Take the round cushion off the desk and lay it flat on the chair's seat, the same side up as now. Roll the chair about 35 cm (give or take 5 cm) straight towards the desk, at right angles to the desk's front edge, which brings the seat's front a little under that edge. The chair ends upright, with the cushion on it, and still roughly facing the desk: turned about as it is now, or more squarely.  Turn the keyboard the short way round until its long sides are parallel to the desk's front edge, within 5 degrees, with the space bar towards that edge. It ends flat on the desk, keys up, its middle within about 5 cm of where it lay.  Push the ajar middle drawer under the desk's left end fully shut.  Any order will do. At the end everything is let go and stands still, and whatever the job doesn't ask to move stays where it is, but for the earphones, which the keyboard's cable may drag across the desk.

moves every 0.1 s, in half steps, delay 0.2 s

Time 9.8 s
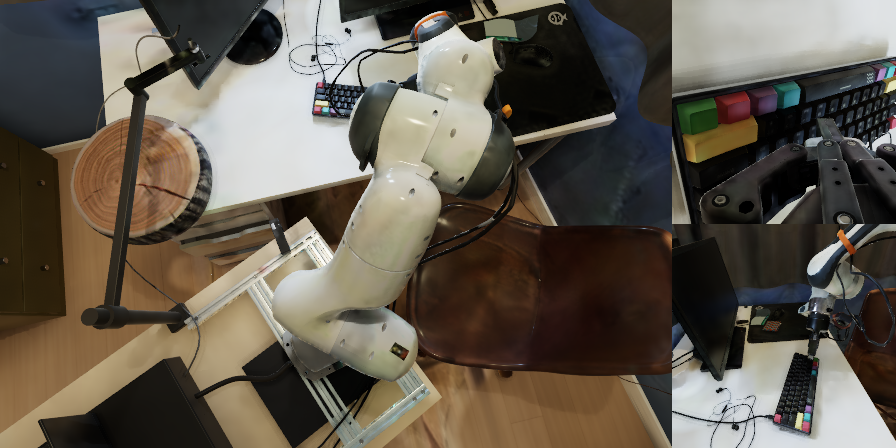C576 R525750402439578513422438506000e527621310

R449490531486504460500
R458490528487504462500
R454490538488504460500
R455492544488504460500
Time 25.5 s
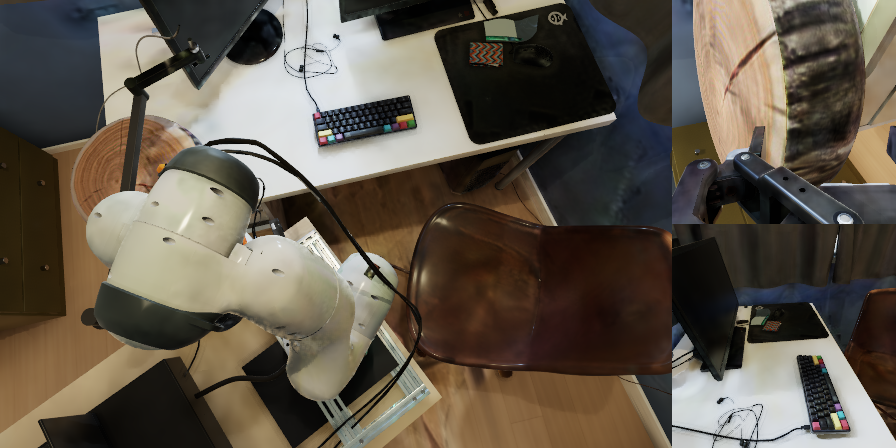C576 R390749309443549566532587463088e458602271

R504498501
R504498503
R502496502
R502496502
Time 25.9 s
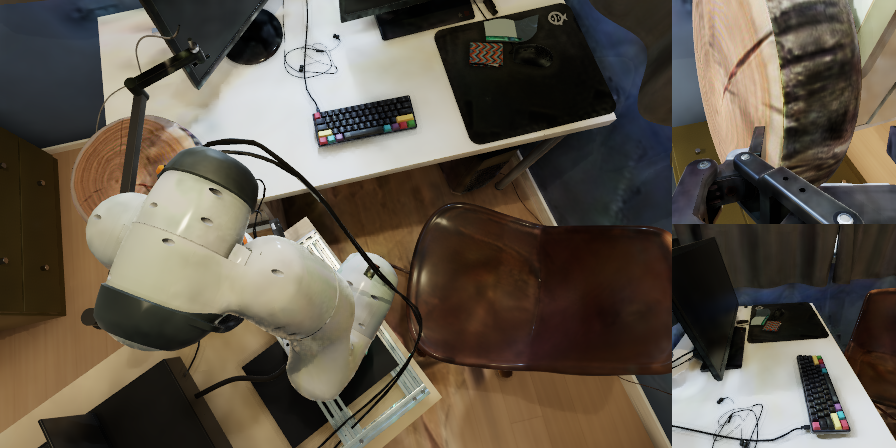C576 R391749309443549566532587463088e458602271

R500496502
hold
hold
hold
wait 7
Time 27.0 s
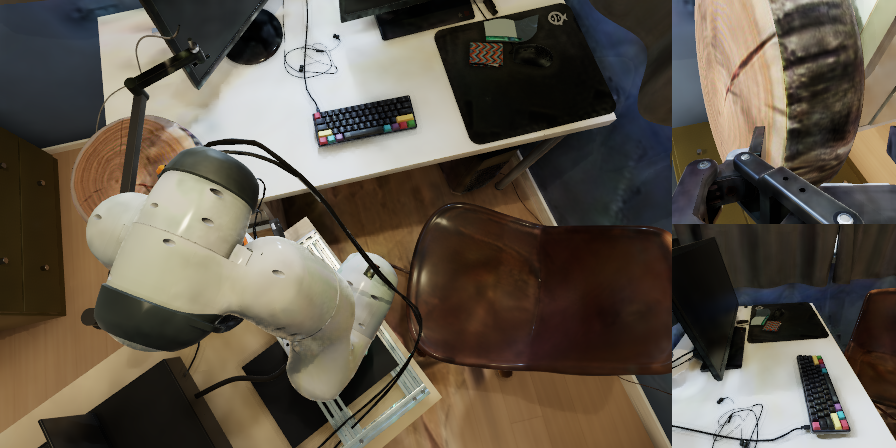C576 R391748309442548566532587463087e458602271

hold
R494510515502500502500
R485516532505500505500
R475524545509500507500
R468534552511502510500
R467548544516502514500
R469560536521502521500
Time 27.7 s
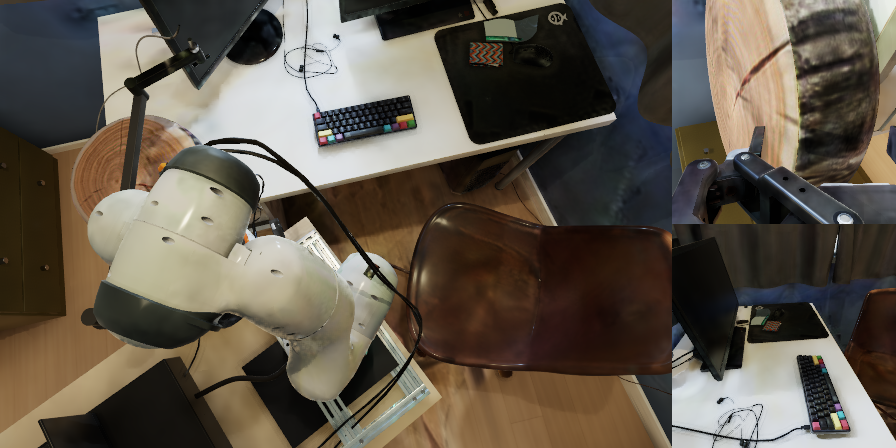C576 R389747313441545567530589467087e457603272

R472560528516500516500
R470558524509500509500
R475544519503500505500e452550511
R473528522e465536503
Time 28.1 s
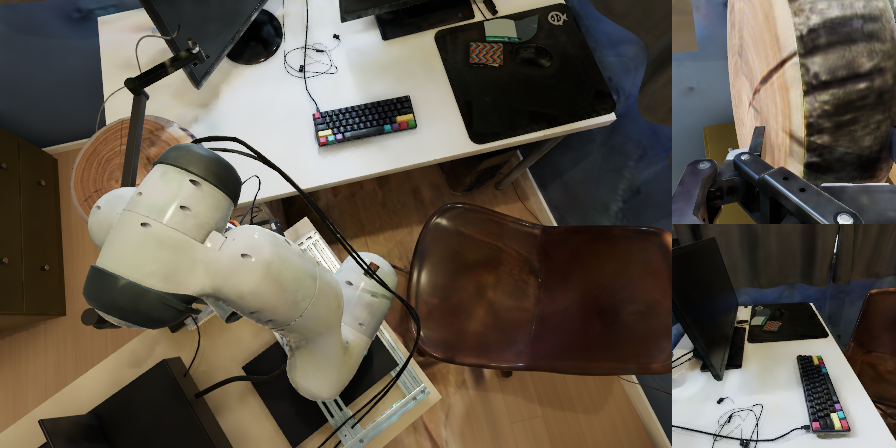C576 R386751318438533571522594476087e449610276

R475520521501502504500
R475520517
R484522512
R486526514
